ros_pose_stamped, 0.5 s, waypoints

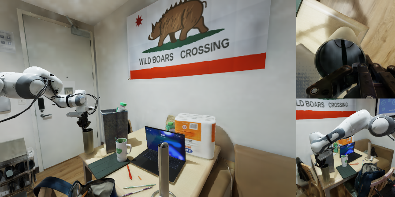R 576 435 204, 0 0 -100, -43 90 0, 5. Camera 211 -619 582, 75 66 -12, 66 -75 -2
pose: {position: {x: 0.5765, y: 0.4347, z: 0.2043}, orientation: {x: -0.219, y: 0.976, z: -0.001, w: 0.000}}
gripper: {position: 0.0053}

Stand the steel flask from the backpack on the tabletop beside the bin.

pose: {position: {x: 0.5805, y: 0.4394, z: 0.2036}, orientation: {x: -0.221, y: 0.975, z: -0.002, w: -0.001}}
gripper: {position: 0.0001}
